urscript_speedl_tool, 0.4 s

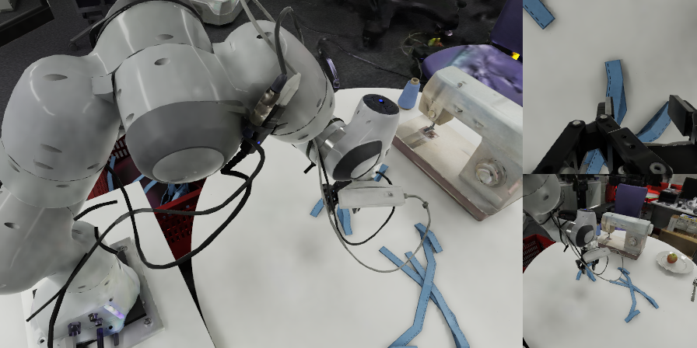R 208 770 517, -4 100 -2, -100 -4 -8, 57. Camera 843, 0 77 64, 100 0 0

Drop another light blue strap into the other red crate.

speedl(in_tool([-0.001, -0.002, 0.000, 0.00, 0.00, -0.01]), a=5)
rq_move(87)
